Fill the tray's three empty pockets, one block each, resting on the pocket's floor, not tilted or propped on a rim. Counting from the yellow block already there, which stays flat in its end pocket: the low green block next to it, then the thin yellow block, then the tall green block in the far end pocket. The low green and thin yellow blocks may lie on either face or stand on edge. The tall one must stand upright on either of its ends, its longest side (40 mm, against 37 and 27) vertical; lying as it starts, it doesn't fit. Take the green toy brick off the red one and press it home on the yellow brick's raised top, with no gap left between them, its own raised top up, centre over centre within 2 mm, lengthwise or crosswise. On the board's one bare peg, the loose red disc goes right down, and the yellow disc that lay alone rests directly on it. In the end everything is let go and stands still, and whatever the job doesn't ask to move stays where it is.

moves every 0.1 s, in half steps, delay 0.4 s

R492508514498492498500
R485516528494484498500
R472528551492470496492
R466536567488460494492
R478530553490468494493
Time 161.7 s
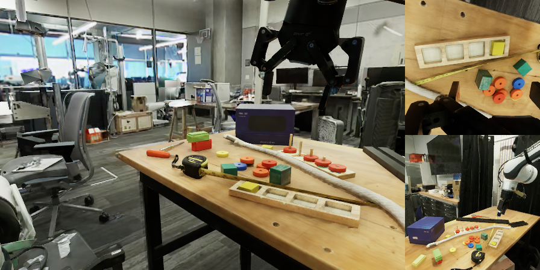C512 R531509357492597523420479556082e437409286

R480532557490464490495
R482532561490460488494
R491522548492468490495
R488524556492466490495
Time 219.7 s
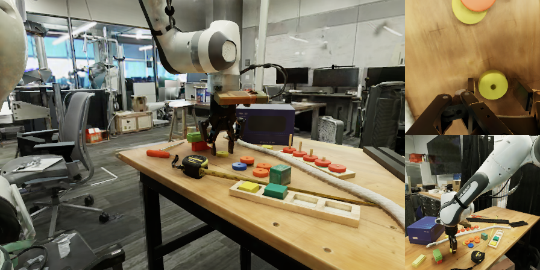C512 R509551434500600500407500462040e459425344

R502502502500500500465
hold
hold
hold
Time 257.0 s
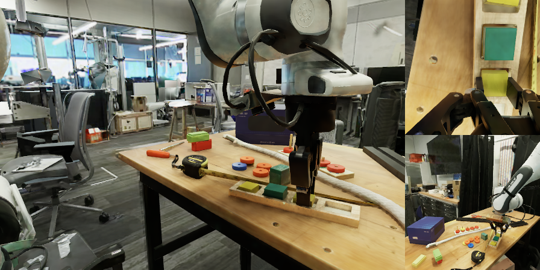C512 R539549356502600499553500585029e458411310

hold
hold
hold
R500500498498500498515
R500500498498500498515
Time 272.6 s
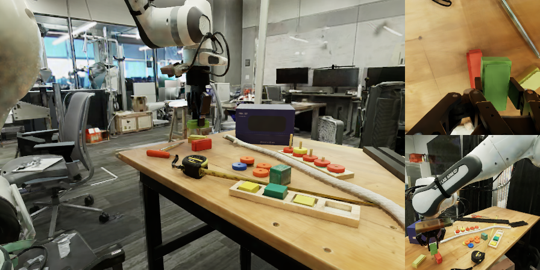C512 R491531456498600502461497592032e452426348

R499504548504554500490
R501504548504554500490
R502508550504556500490
R504512552506556500490
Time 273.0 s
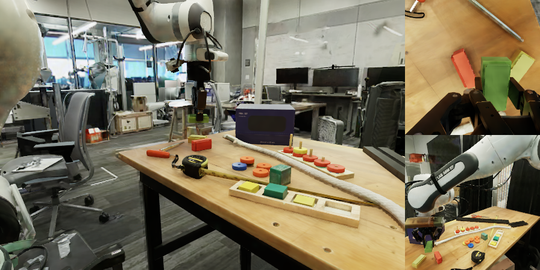C512 R491530461497600505487495599032e452428350

R503510540504540498490
R505516532504530496490
R505518526504524496490
R505520522504520496490
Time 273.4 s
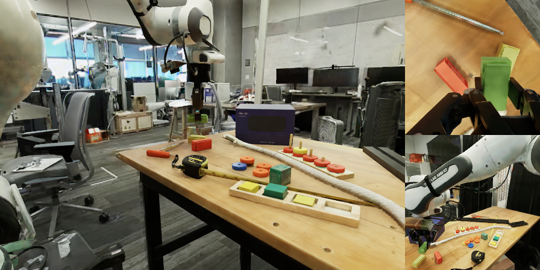C512 R490530466496600507510494599032e452431353

R505520522506518496490
R505518522506516496490
R505516520506516496490
R505514520506514496490
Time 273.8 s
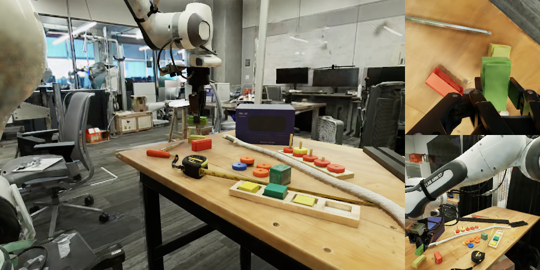C512 R490534469497600507525494597032e452434356

R505512518506514496490
R504506516506510496490
R504502514504508496490
R504498514504506496490
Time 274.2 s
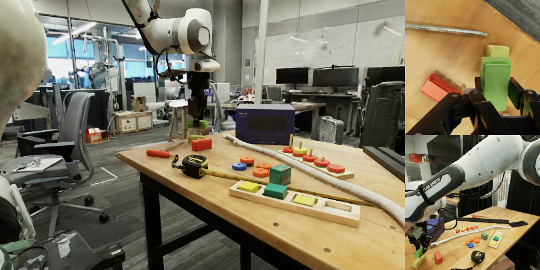C512 R490537471497600508530493595032e452435358

R504498512504506496490
R504498512504506496490
R504498510504506496490
R502498510504504496490
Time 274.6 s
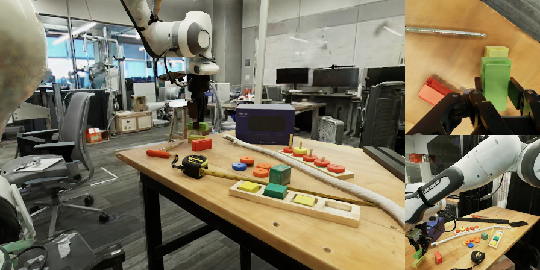C512 R490538471498600508532493595032e451436358

R500500506
hold
hold
hold
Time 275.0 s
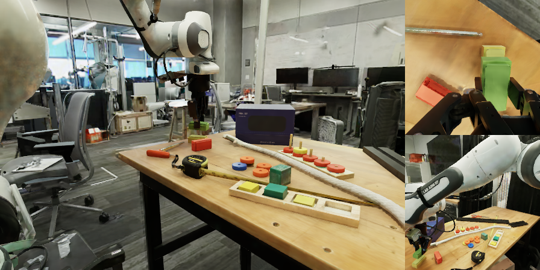C512 R491537472499600509533492594032e451436359

hold
hold
hold
hold
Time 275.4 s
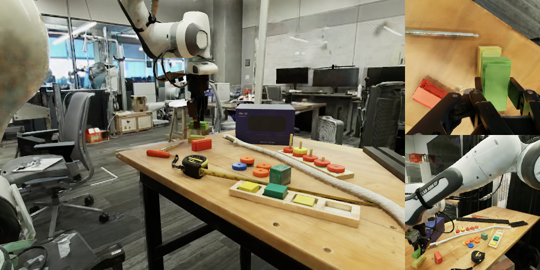C512 R491538473500599510534491594032e450436359

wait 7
R498506500
R498514500
R498520500
R498524502
R498524504
R498520506
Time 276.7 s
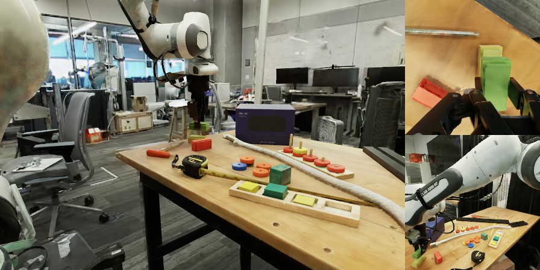C512 R491538473500600510534491594032e450436359

R498518506
R498516508
R498516506
R500516506
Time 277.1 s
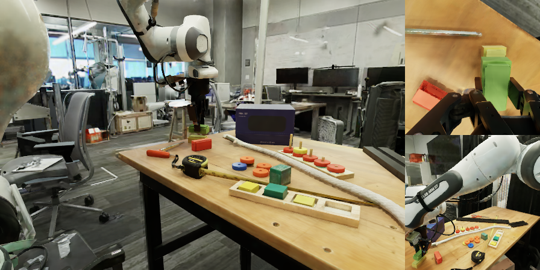C512 R491541472500600510534491593032e450437359

R500512506
R500510506
R500506508
R498506506
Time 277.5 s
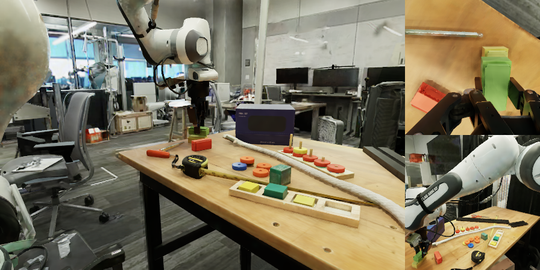C512 R491542472500600510534491593032e450437360

R498506506
R500506506
R500504506
R502502506
R502500506
R502498506
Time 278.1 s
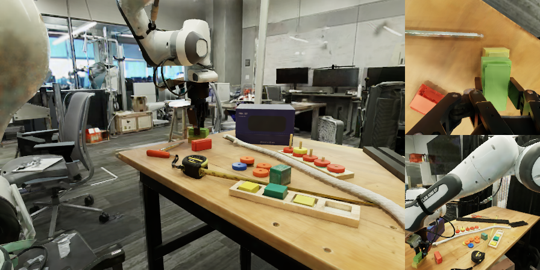C512 R490543472500600510534491593032e450438360

R502498504
R502498504
hold
hold
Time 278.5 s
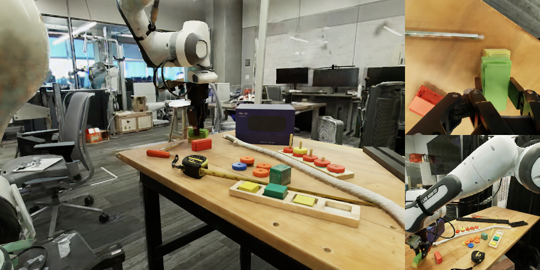C512 R490544473500600510534491594032e450438360

hold
hold
hold
R500502496
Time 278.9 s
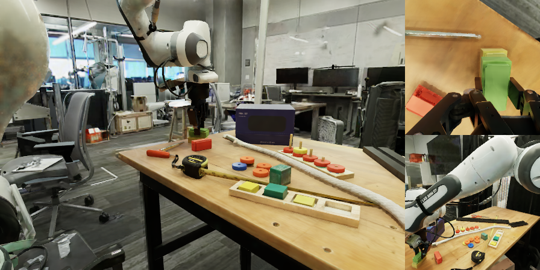C512 R491544473500599510534490594032e450438361

R500504496
R500506496
R498508498
R498506500
R498506502
R496506504
R496506504
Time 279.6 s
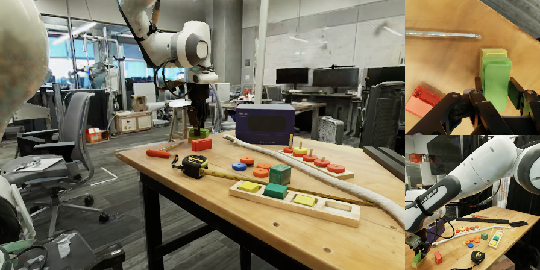C512 R491544473500599510534490594032e451439361

R494506506
R494506506
R494506506
R494506504
R494506504
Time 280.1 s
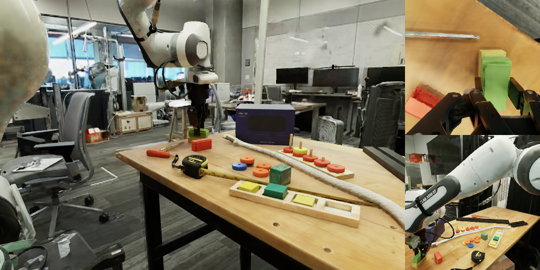C512 R491544474500599511533490594032e451439361

R494508502
R494508502
R494510500494502500490
R496512500490502498490
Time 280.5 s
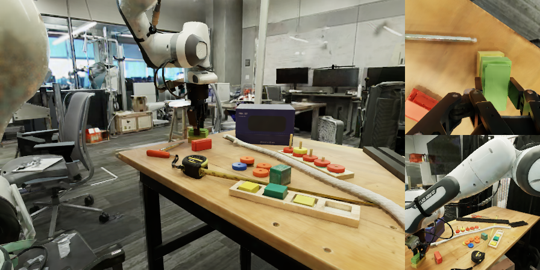C512 R490544475500599511533489594032e451440362

R496512498486502498490
R498514498482504497490
R502516498480504497490
R506520496484504495490
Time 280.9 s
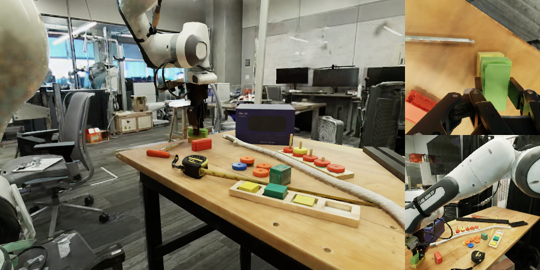C512 R490544476500599510533491594032e451441363

R510524494488504492490
R510528492490504492490
R510532490492504492490
R510534488494504492490
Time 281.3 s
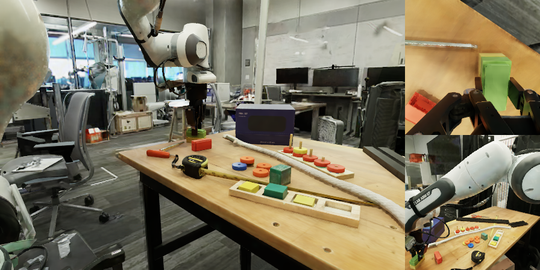C512 R488545476498600504532497595032e451444364

R510540486494506492490
R508546486494506492490
R507548484494504492490
R507548484494504492490
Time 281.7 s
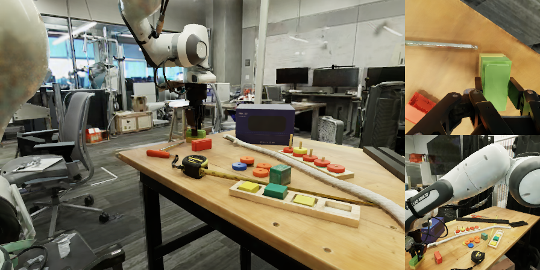C512 R488545476498600502532498595032e451445366

R507546484494504492490
R507546484494504492490
R507546484494504492490
R507546484494504492490
R509546484494504492490
R509546484494504492490
R509546484494504492490
R506522492494504492490
R502498500494504492490
R502498500494504492490
R502498498494504492490
R502500496496506492514
R504500494496506492513
R504500494496504492513
R504500494496504492508
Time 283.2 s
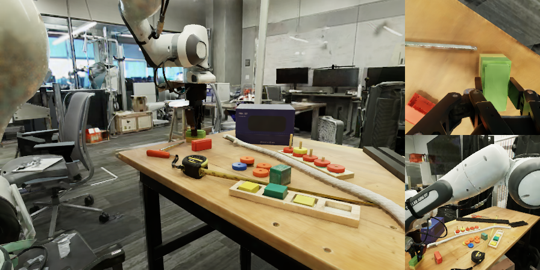C512 R488546477498600502532499595032e451446366

R504500494496504494500
R504498496496502496500
R504498496
R504498498
